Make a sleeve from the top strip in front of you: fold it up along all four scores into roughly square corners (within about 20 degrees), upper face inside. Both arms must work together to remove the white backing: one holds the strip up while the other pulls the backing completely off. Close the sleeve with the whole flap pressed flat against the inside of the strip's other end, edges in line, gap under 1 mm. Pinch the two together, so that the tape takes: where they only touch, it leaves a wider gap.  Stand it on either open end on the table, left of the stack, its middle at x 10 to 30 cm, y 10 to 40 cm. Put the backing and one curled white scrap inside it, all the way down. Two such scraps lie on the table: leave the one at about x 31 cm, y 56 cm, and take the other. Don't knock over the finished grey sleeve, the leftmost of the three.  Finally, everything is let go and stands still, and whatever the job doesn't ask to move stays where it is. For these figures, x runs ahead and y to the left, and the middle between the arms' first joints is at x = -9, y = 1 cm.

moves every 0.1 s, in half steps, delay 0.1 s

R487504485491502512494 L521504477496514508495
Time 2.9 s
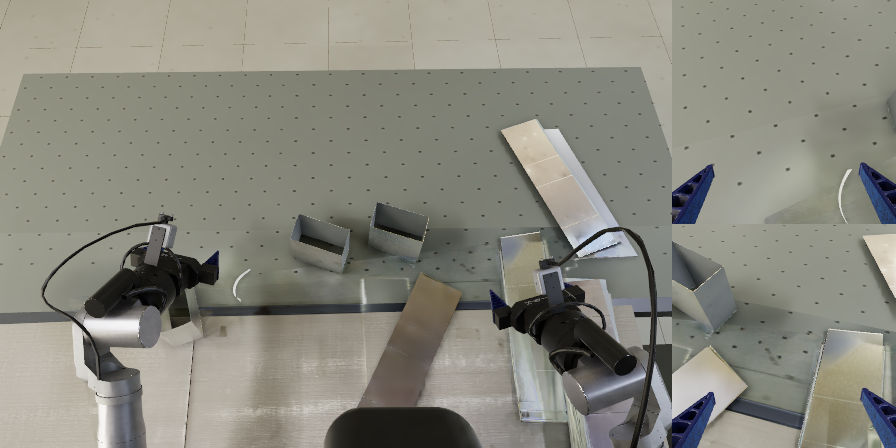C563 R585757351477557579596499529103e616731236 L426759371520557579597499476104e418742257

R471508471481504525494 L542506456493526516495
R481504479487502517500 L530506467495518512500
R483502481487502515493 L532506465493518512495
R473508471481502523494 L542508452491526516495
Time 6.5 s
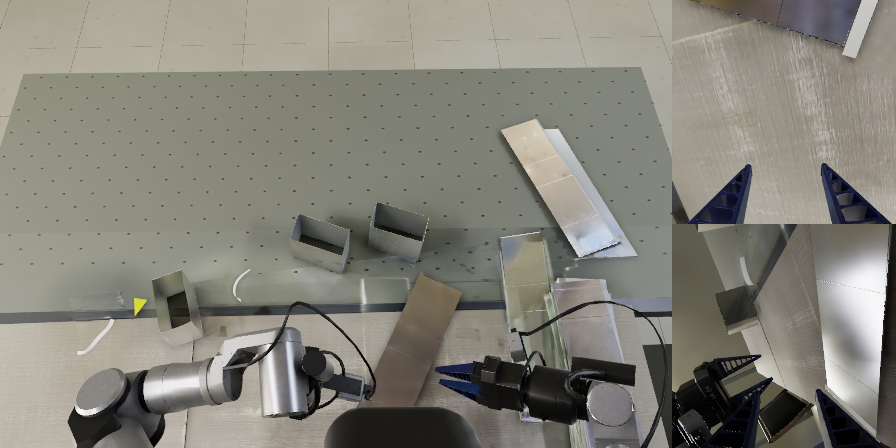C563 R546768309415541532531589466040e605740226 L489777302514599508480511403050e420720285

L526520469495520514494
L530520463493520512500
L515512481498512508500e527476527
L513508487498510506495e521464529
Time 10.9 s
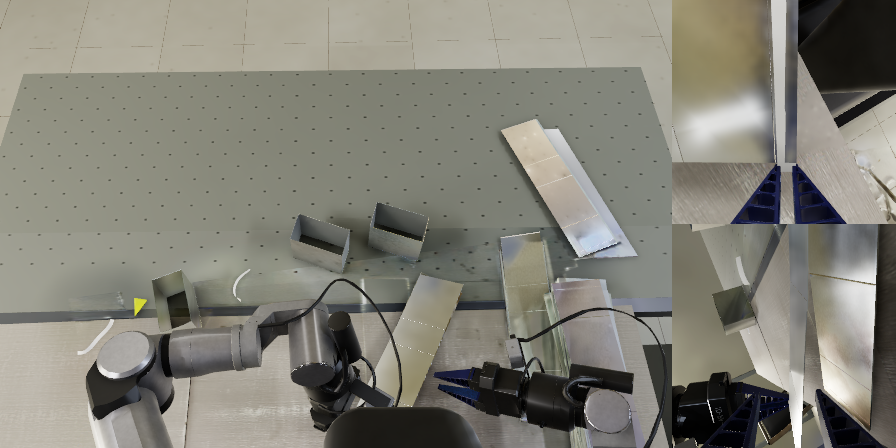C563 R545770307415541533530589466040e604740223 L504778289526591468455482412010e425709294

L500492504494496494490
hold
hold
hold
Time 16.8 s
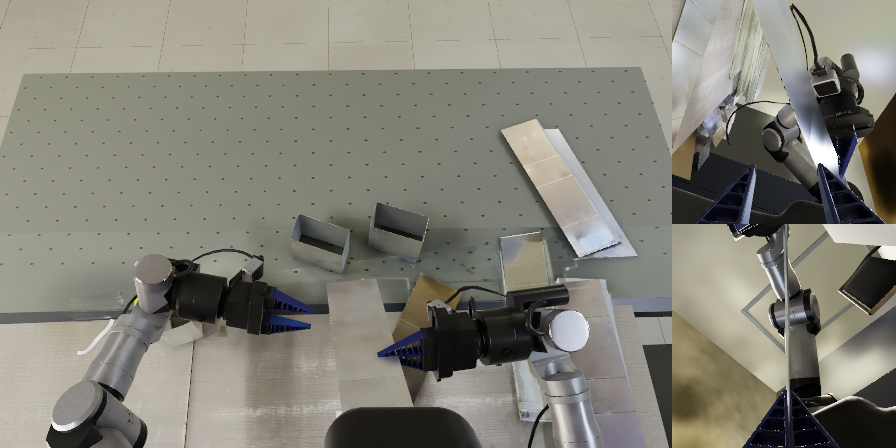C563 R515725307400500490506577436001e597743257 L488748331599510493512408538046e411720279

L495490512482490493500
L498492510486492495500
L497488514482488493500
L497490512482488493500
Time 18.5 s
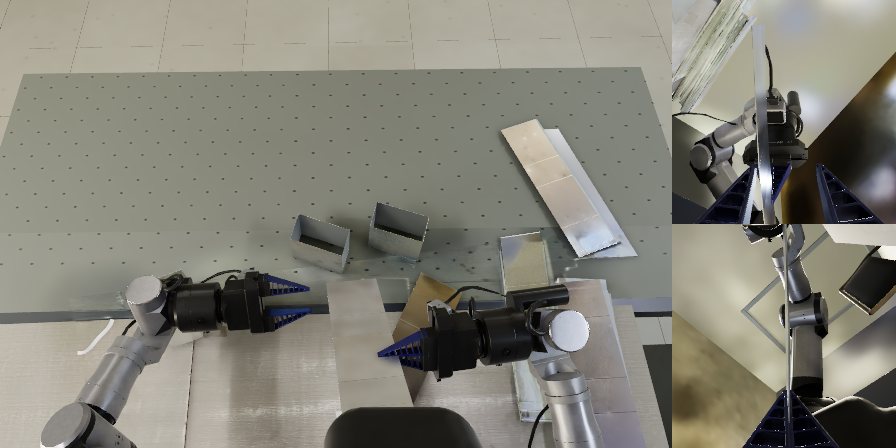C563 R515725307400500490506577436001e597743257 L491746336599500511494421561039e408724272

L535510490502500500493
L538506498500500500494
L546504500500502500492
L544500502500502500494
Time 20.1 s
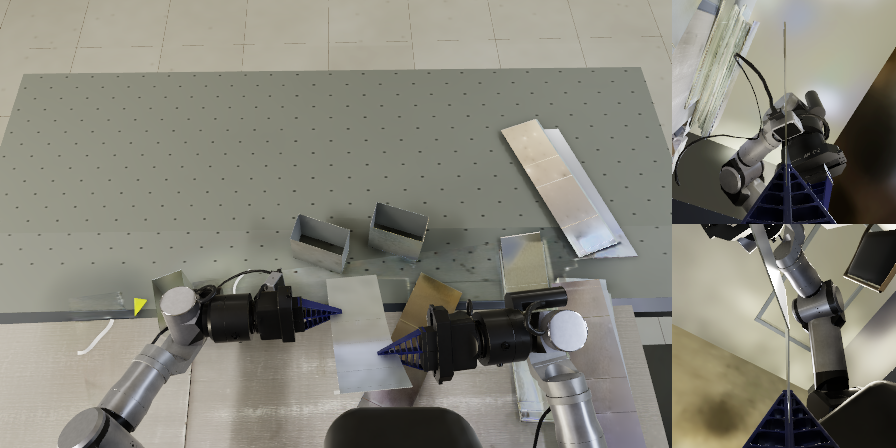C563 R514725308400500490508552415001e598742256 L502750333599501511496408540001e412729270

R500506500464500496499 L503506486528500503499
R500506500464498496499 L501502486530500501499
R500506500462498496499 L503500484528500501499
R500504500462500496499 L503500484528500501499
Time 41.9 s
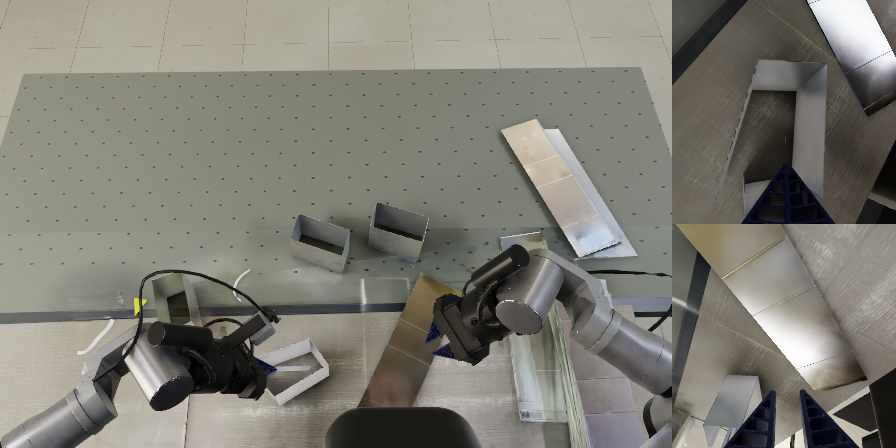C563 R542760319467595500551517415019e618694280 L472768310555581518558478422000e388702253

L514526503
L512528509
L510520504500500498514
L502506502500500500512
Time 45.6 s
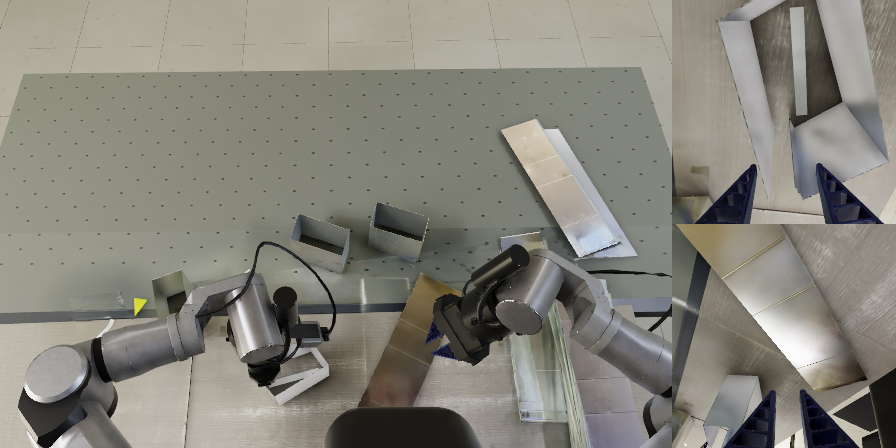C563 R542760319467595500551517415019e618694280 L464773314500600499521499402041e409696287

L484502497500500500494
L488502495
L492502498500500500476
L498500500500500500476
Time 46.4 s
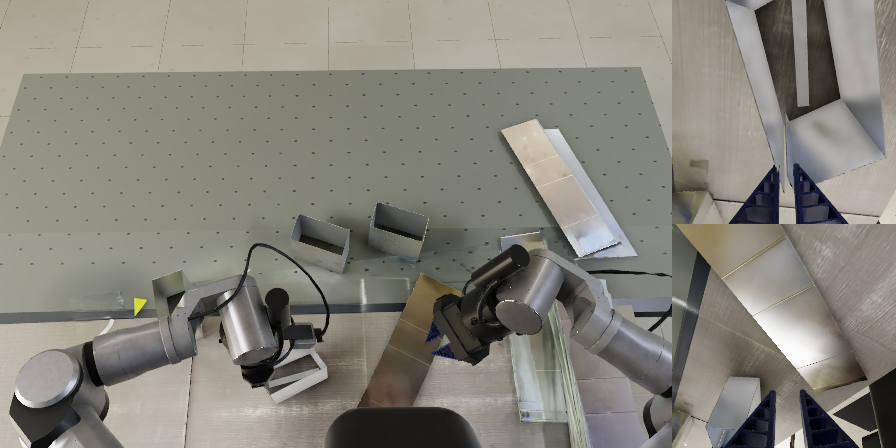C563 R542760319467595500551517415019e618694280 L461773314500600499521499402012e407695286

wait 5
L498500498500484500500
L496500498500468500500
L494500498500464500500
L494500498500464500500
L496500498500480500488
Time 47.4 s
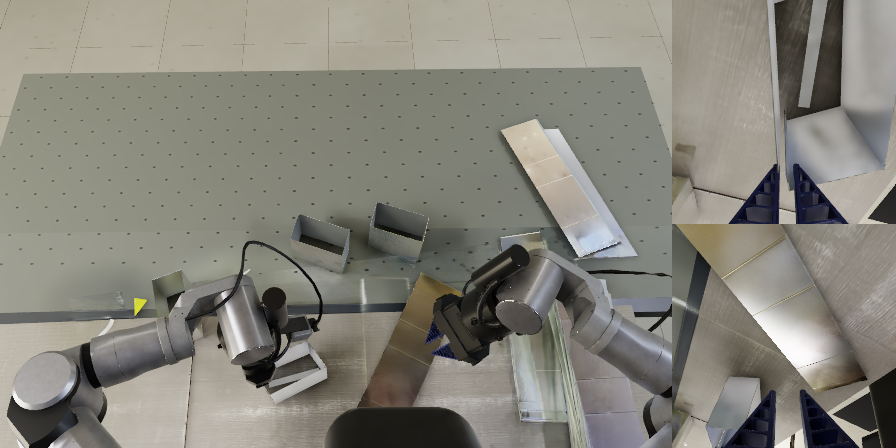C563 R542760319467595500551517415019e618694280 L460773313500600499544499410012e406696285

L498500500500494500488
L500498500500500500495
L500498500500500500495
L500500502500500500495
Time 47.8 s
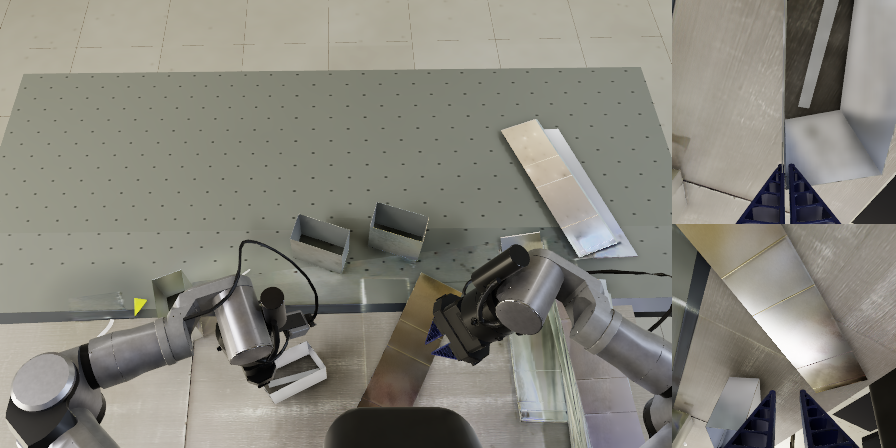C563 R542760319467595500551517415019e618694280 L460773313500600499546499411005e406696285

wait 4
L500500500500500500514
L500500500500500500511
L500500500500500500508
hold
hold
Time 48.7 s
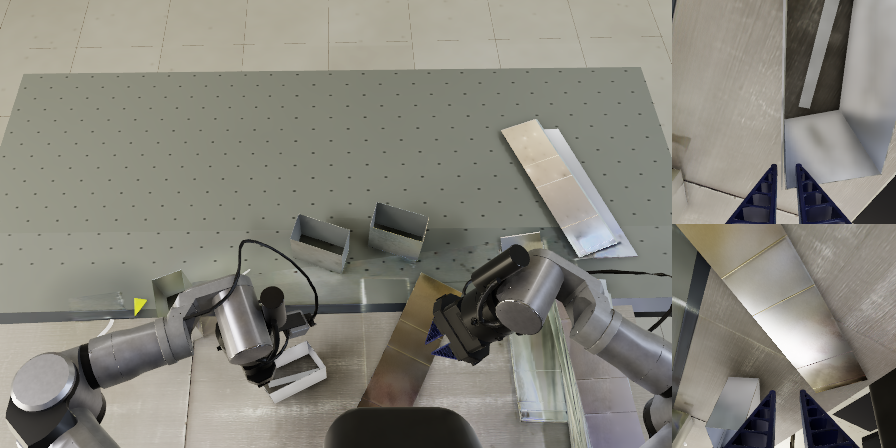C563 R542760319467595500551517415019e618694280 L460773313500600499546499411015e406695285

hold
L500478500
L500458500
L500456510504492500500
L497466514506486500500
L493482520508476498500
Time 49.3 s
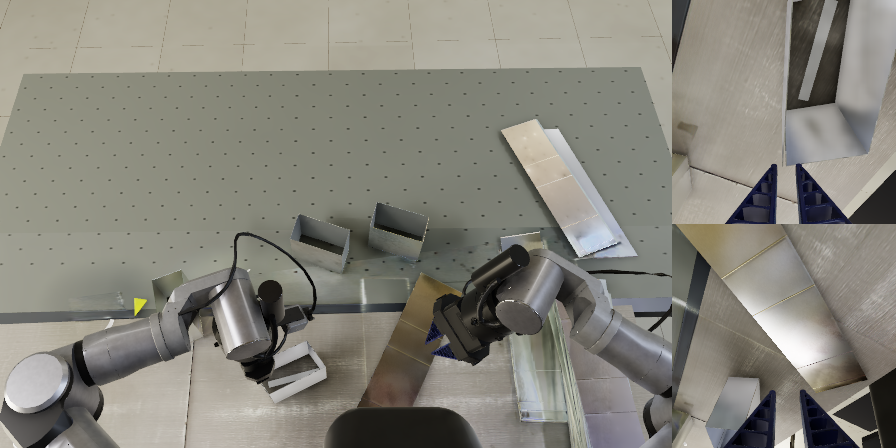C563 R542760319467595500551517415019e618694280 L460766314500600500551500414015e406692285

L491494526510468498500
L491500528510466498500e494488496
L491502528510466498500e494488496
L489502529510464498505
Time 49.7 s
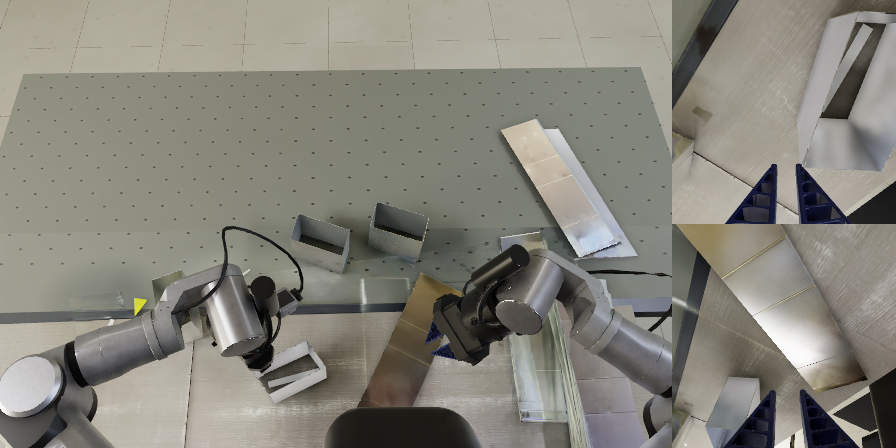C563 R542760319467595500551517415019e618694280 L458766319500600507570505429015e404691284

L489502527510464498505
L489504527510464498505
L489504525508466498500
L489506525508466498500
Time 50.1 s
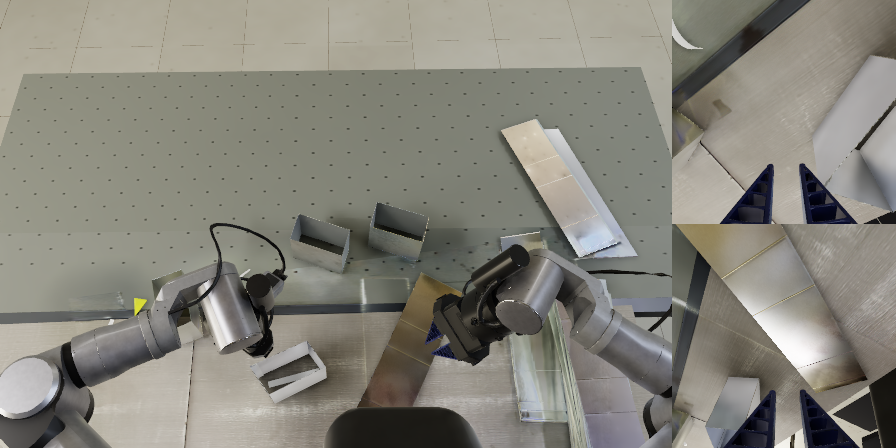C563 R542760319467595500551517415019e618694280 L456766325498599514586508450021e404691284

L491506528510464498500
L493508526510464498500
L491510526510464498500
L491512526508466498505
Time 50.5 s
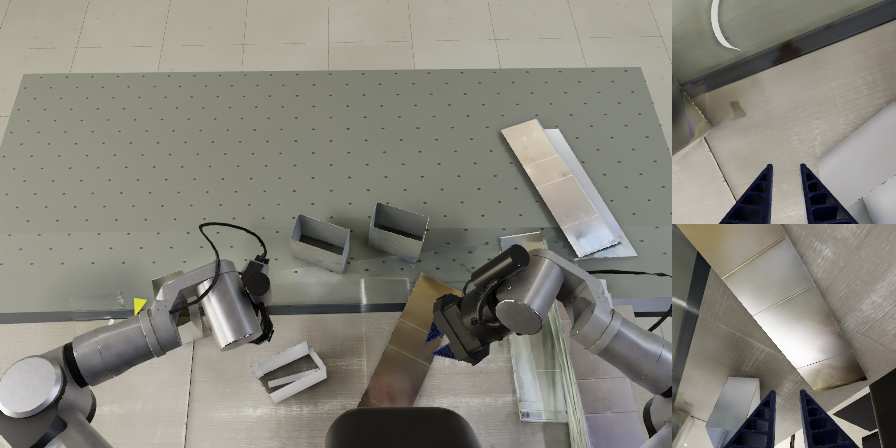C563 R542760319467595500551517415019e618694280 L454767331495598521596510476021e405692284

L489514525508466498505
L489514525510464498500
L489516523508464498500
L491518524508466498500
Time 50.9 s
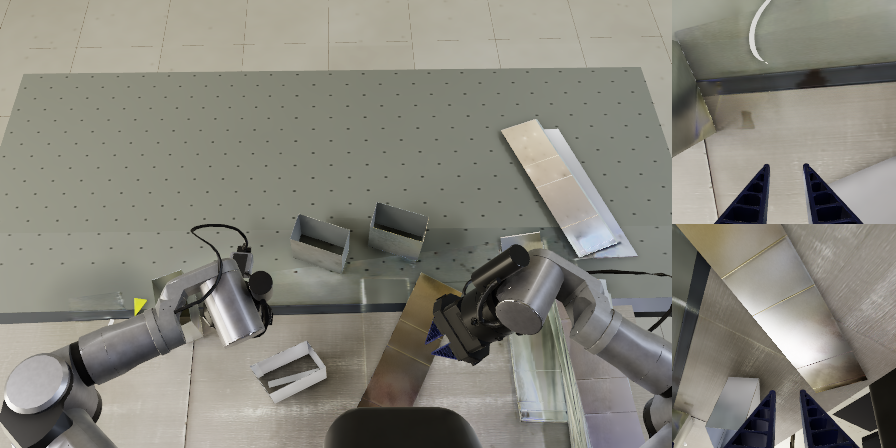C563 R542760319467595500551517415019e618694280 L452770336490596526600509502026e406694285

L489518525510464498500
L489520523508464498500
L489522523508466498500
L489522523508466498506
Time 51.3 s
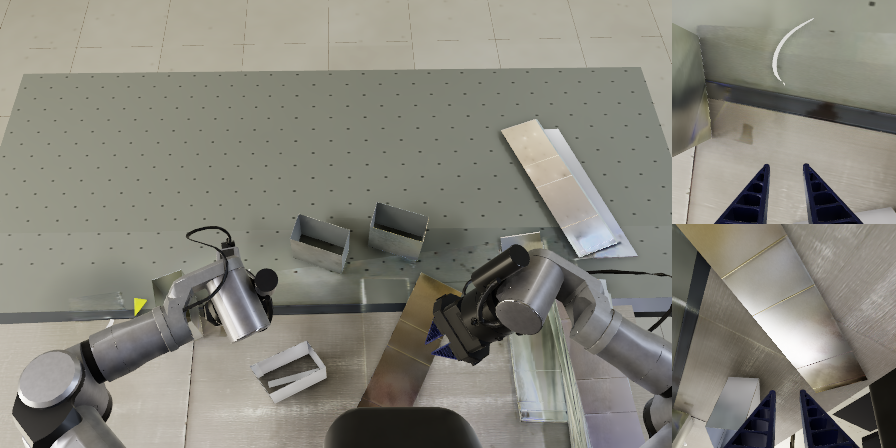C563 R542760319467595500551517415019e618694280 L450773342485594529596507528026e408698286

L489522523508464498506
L491514514504478500500
L492512510504482500500
L491514514506478500500
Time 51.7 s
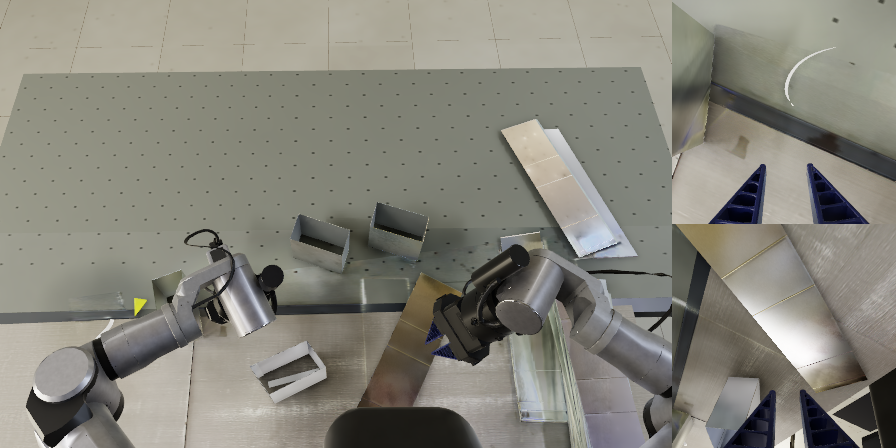C563 R542760319467595500551517415019e618694280 L448776346480593530588504547031e411701288

L493516514504480500500
L496510508502488500500
L494506508502490500500
L494508508504486500500
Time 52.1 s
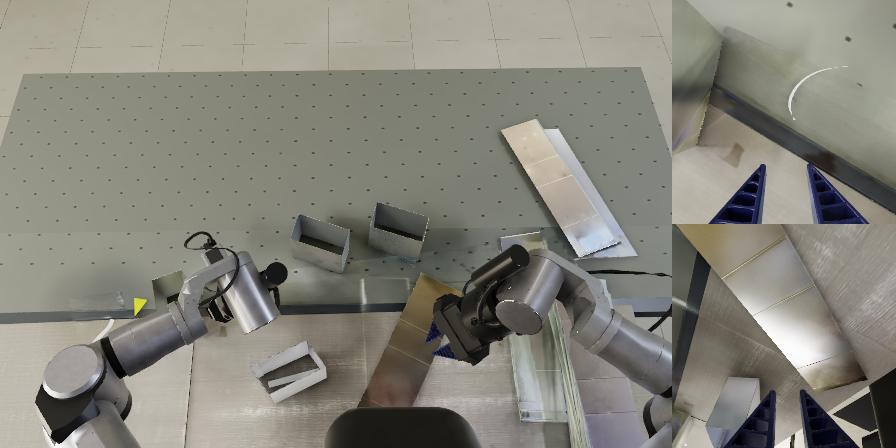C563 R542760319467595500551517415019e618694280 L447778348477592530583502556031e413703289

L494510510504484500500
L496510510504486500500
L496508510504486500500
L498506504500492500500
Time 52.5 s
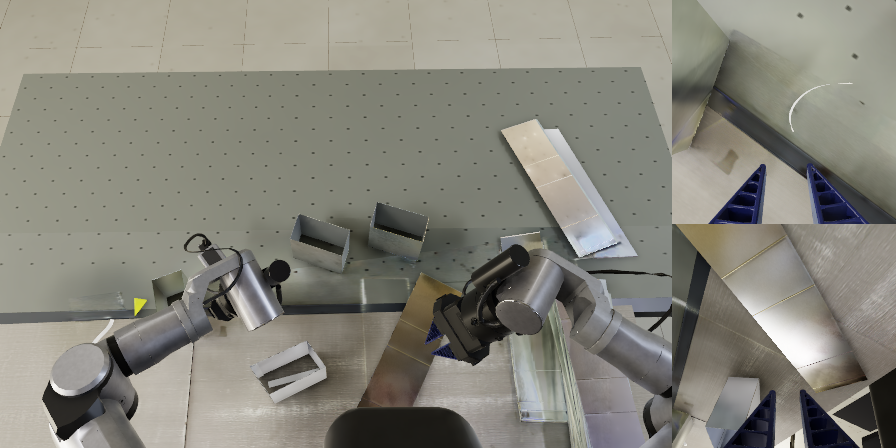C563 R542760319467595500551517415019e618694280 L446780350474591531576500565031e414704290

L498504500
hold
hold
hold
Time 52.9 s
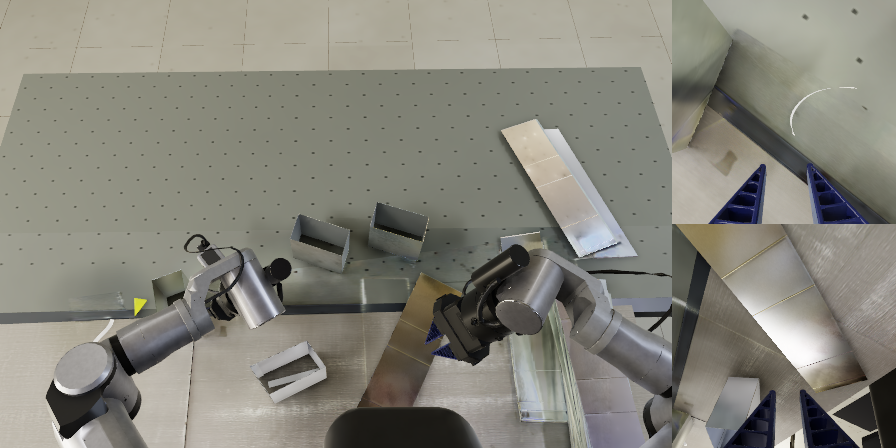C563 R542760319467595500551517415019e618694280 L446780350473592530575501566031e415705290

L496528510500500500493
L493556520500500500493
L489564517
L485554513
L485546513
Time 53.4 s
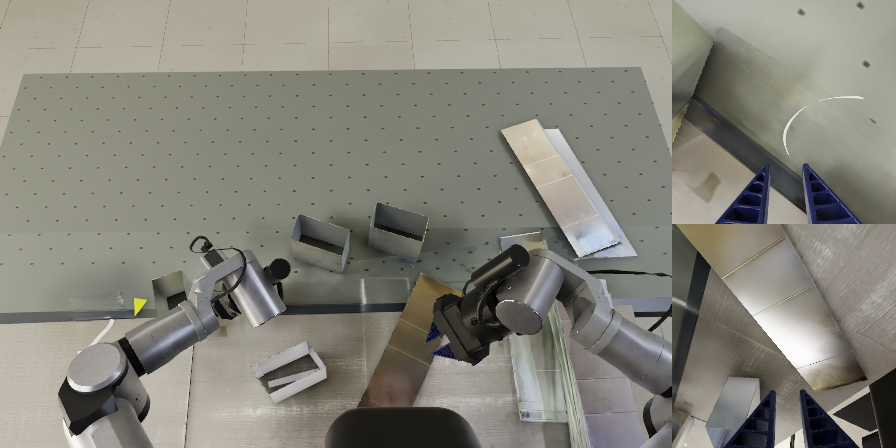C563 R542760319467595500551517415019e618694280 L445791354474592530576500566025e418709290

L490530508
L494512502
L498504500500500500475
L498502500500502500475
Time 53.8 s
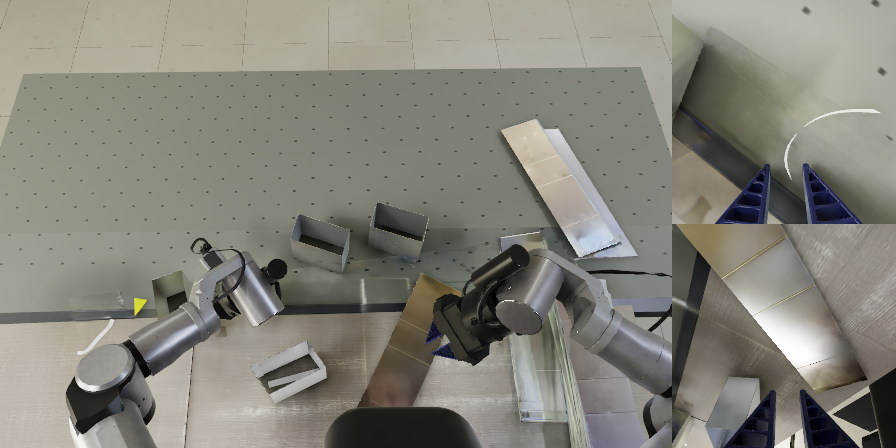C563 R542760319467595500551517415019e618694280 L444794355473592530575500566012e419711290

L498502500500500500488
hold
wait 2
L502462498
L502424496
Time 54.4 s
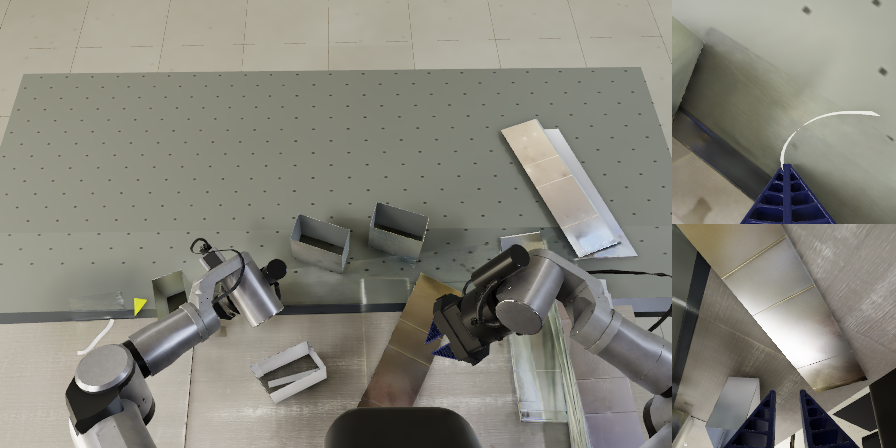C563 R542760319467595500551517415019e618694280 L443793354473592528575502566001e418709290

L512400497
L519404487e484468499
L516442493e492486500
L510478500
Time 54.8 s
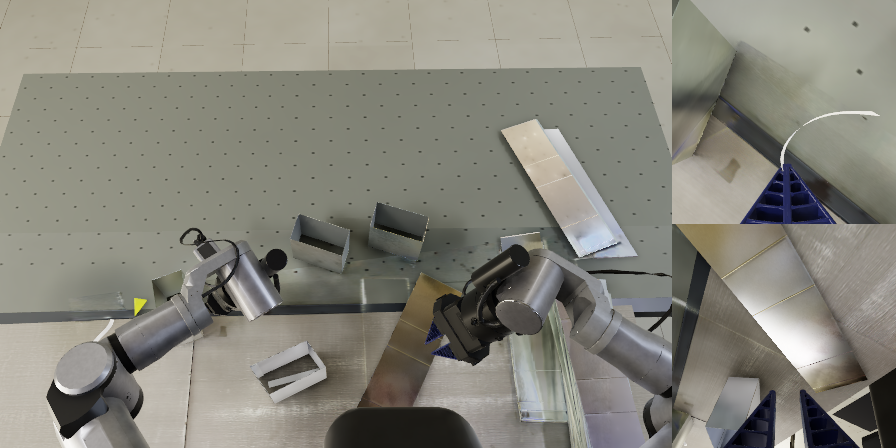C563 R542760319467595500551517415019e618694280 L445776352473592530575501566001e415704290

L502496500
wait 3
L517462475492510498499
L532428450482520497499
L541416446480524495499
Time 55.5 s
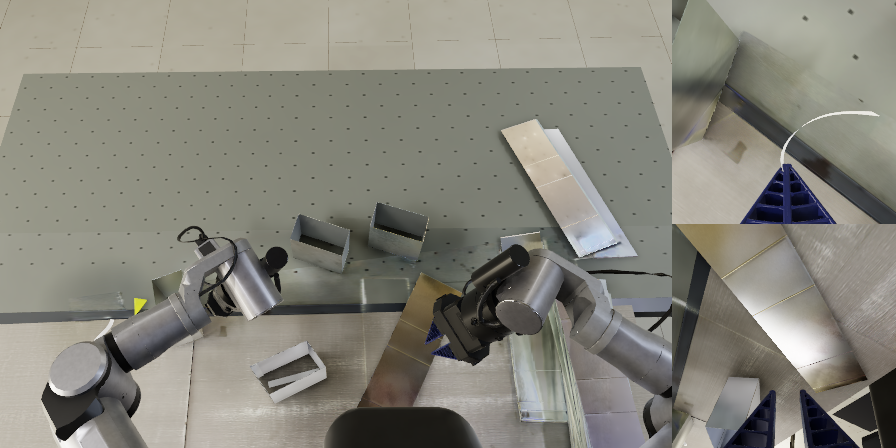C563 R542760319467595500551517415019e618694280 L448770346476594524580505560001e414700291

L541428444478524495499
L539450444478522495499e504450510
L539468444478522495499e506454510
L522484463486516499499
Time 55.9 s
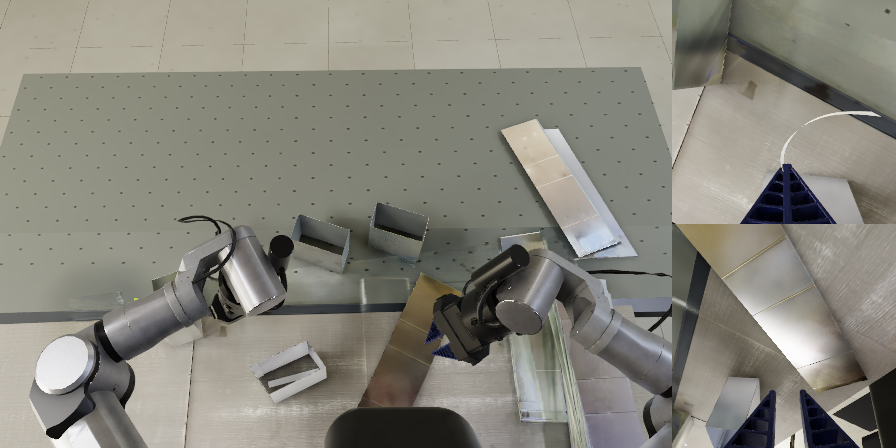C563 R542760319467595500551517415019e618694280 L457759334483598511589510545001e415693292

L526494459484516497499
L535498444478520497499
L530498459484516497499e510472508
L528498463486516497499e510464508
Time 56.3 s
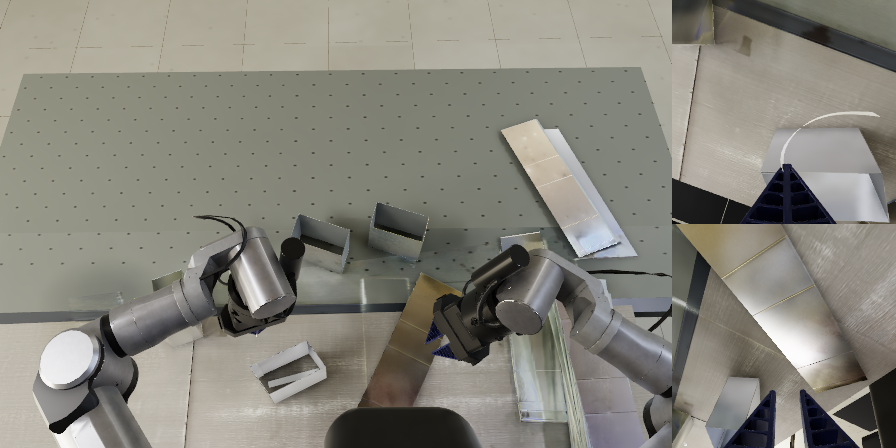C563 R542760319467595500551517415019e618694280 L463758324486599500593513533001e417690294

L522496459484516497499
L526498457484516497499
L515500477492510500499
L513500481494508498499e508472504
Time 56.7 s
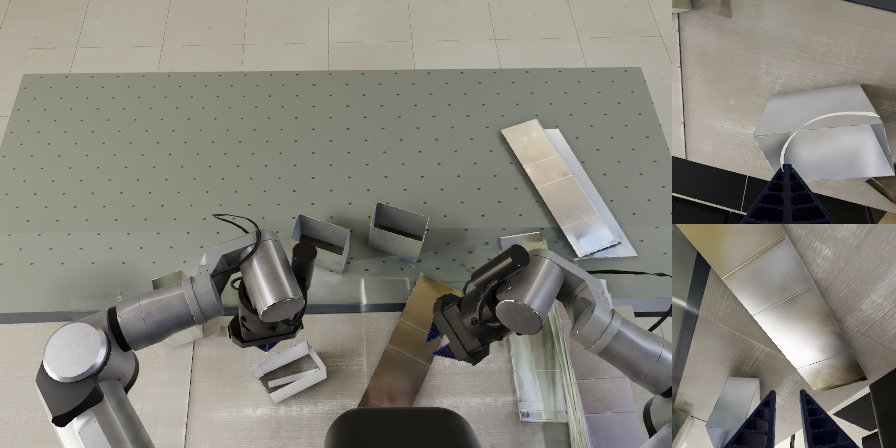C563 R542760319467595500551517415019e618694280 L467758317487599492596514523001e419686295

L513498479492508498499e508466504
L511498483492508500499
L511500485494506500499
L509500486494504500499
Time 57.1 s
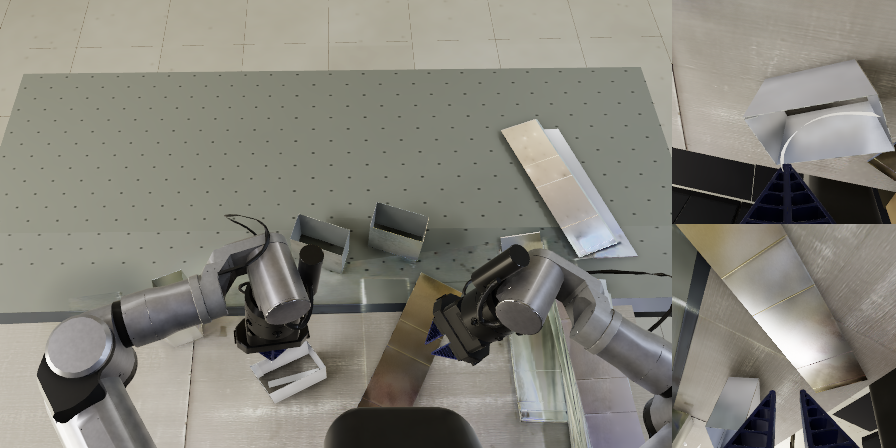C563 R542760319467595500551517415019e618694280 L469758313488599488598514517001e420683296

L507500486494506500499e510476502
L509500488496506500499e510472502
L504498492498504500499
L506500490496504500499
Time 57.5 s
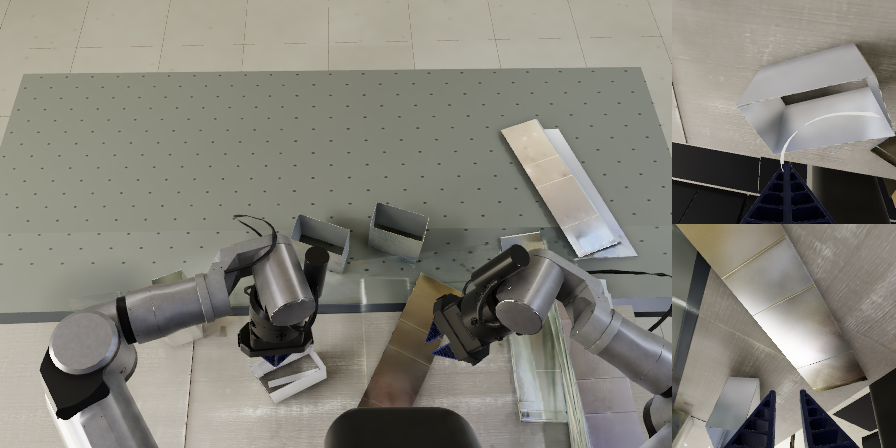C563 R542760319467595500551517415019e618694280 L471757310488598484598514514001e422680297

L504500494
Le504490500
hold
hold
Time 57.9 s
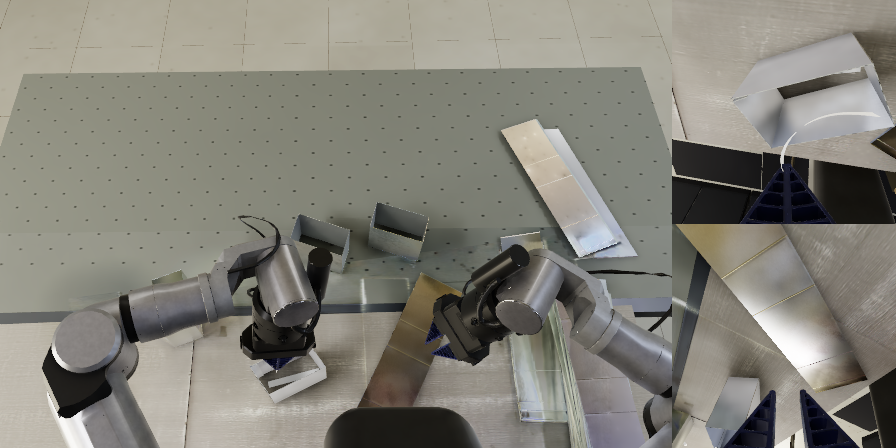C563 R542760319467595500551517415019e618694280 L471757309488598483598514512001e422680297

hold
hold
L498530500
L498560498
L496562490498502500499
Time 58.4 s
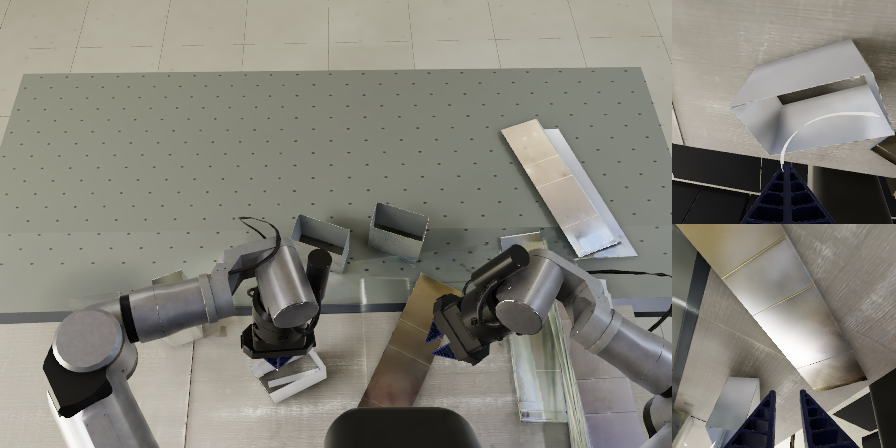C563 R542760319467595500551517415019e618694280 L471763310488598484598514513001e422682297

L498562492
L498568496
L498556494
L498552496
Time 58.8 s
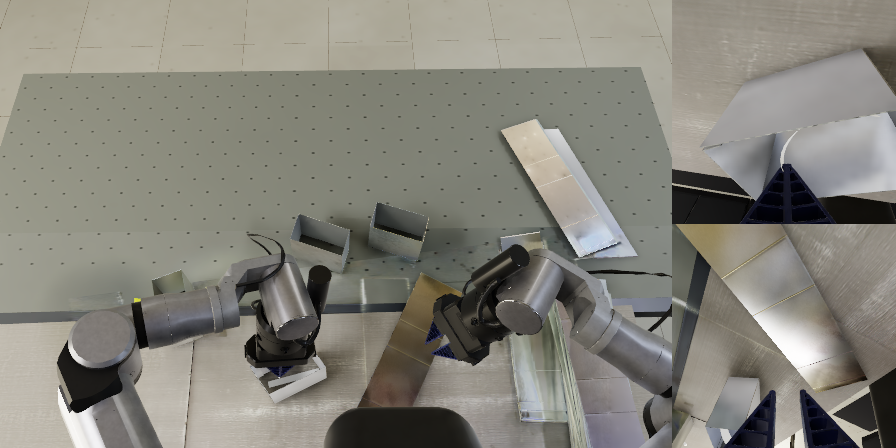C563 R542760319467595500551517415019e618694280 L471775309488598484598514512001e423688297

L500558498
L498550496
L498534496
L500516498500500500514
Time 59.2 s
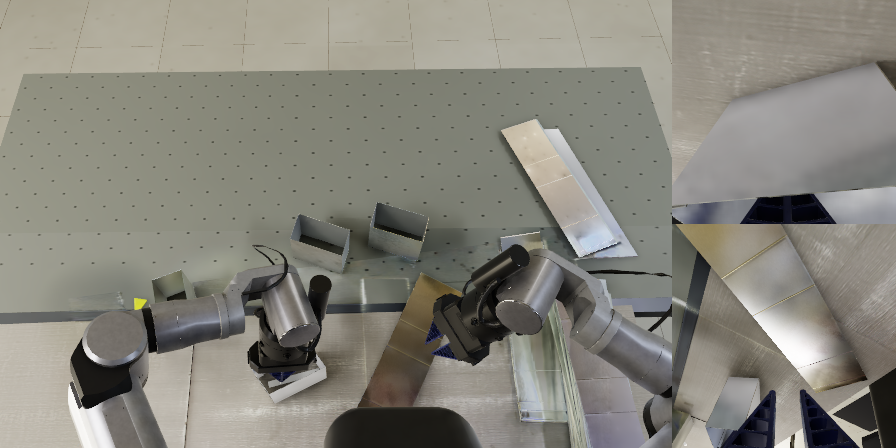C563 R542760319467595500551517415019e618694280 L471784309488598484598514512001e424692298

L500508498500500500508
hold
hold
hold
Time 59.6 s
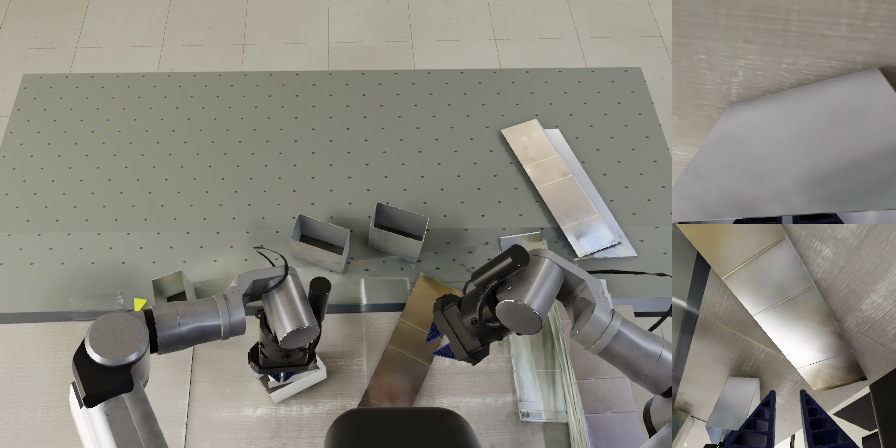C563 R542760319467595500551517415019e618694280 L471784309488598484598513512008e424693298

hold
hold
L500462498
L500422498
L502400504
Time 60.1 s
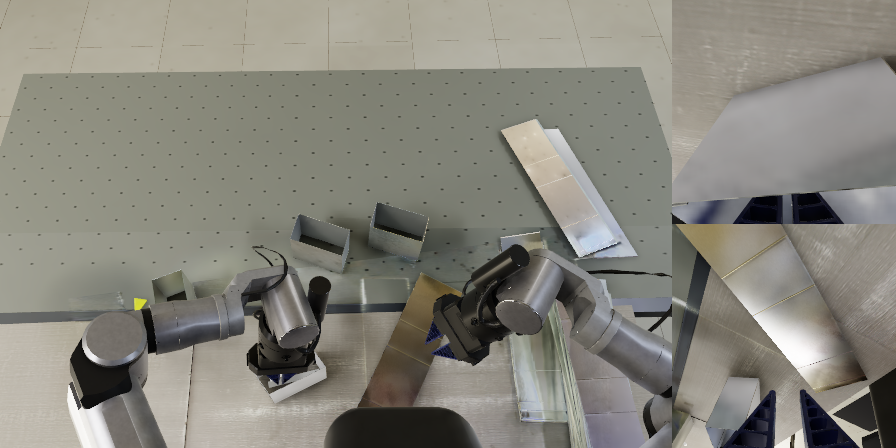C563 R542760319467595500551517415019e618694280 L471778308488598483598514512008e423690297

L502402502
L503418480510500494512
L504430456519500487512
L503440432523502483523
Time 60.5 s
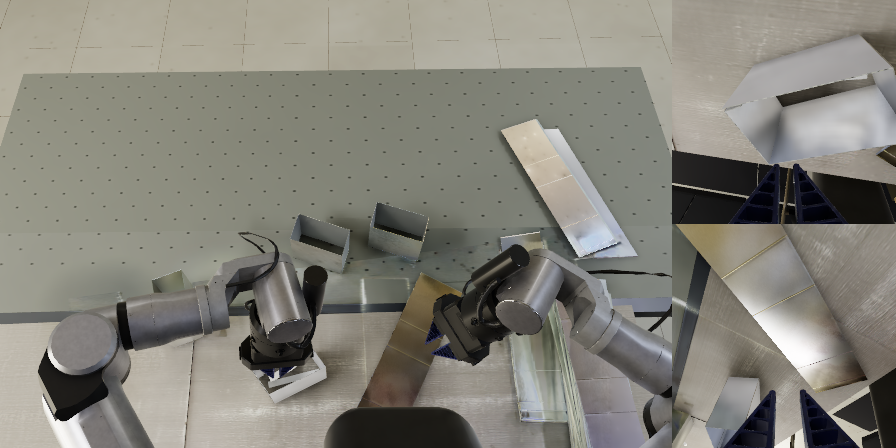C563 R542760319467595500551517415019e618694280 L471761304492599489599509514018e417680293

L505444428527502483517
L504468454516504491509
L501488484504504496500e488502489
Le496510500
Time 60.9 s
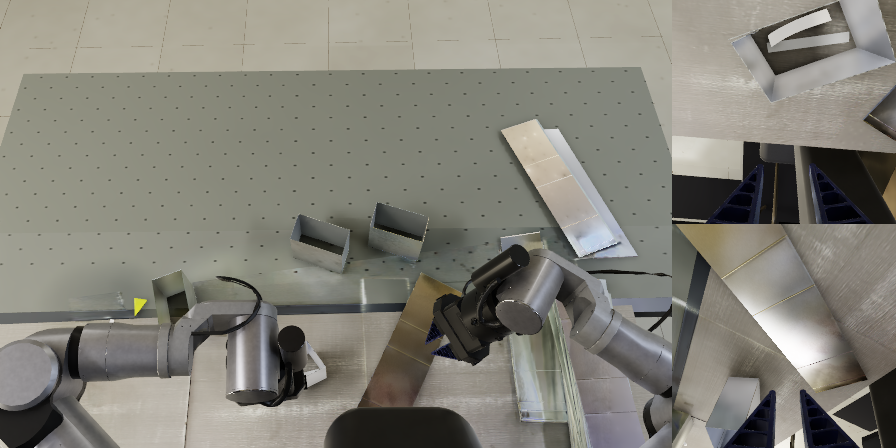C563 R542760319467595500551517415019e618694280 L472754295500600500599500514034e408674286

hold
hold
hold
L496504510498516502500
L491508518496530504500
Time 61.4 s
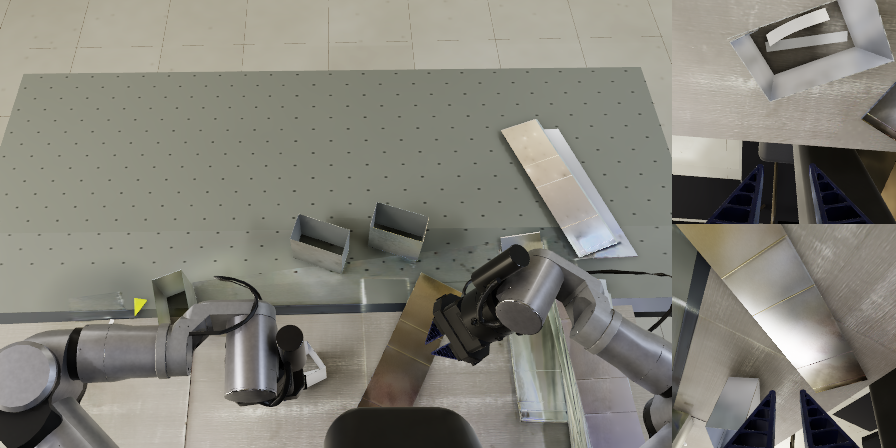C563 R542760319467595500551517415019e618694280 L471754296500600500600500509034e409676287

L491510518494532504500
L491510516492532504500
L491510516492532504500
L489510515492532506500
